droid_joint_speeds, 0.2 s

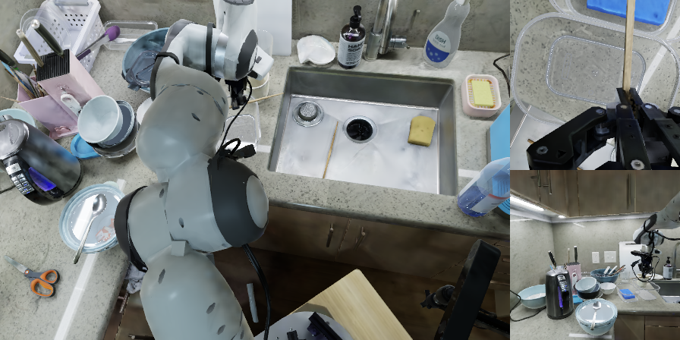R joints -10 43 -27 -77 31 113 63, 651 -315 128, 5 17 -98, 96 -26 0, 6. Camera 50 -117 964, 42 -15 -89, -53 -84 -11

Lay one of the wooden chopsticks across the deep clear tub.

[0.01, 0.07, 0.05, 0.04, 0.02, 0.04, 0.03, 1.00]
